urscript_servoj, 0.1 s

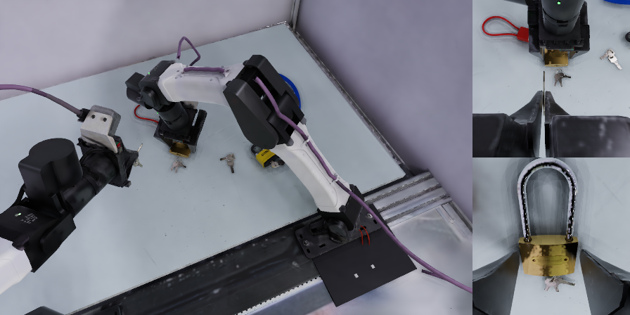R joints 38 135 112 -64 14 76, 368 -33 18, 19 -17 -97, -63 -78 1, 65. L joints -40 63 36 5 -1 0, 276 77 177, 72 -59 -36, -64 -77 0, 1. Camera -111 -10 700, 48 -18 -86, -37 -93 -1
servoj([0.6609, 2.3565, 1.9488, -1.1251, 0.2468, 1.3270]) # right
rq_move(63) # right
servoj([-0.6984, 1.0991, 0.6334, 0.0792, -0.0092, 0.0031]) # left
rq_move(251) # left

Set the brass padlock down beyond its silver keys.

servoj([0.6609, 2.3565, 1.9486, -1.1239, 0.2465, 1.3268]) # right
rq_move(185) # right
rq_move(255) # left
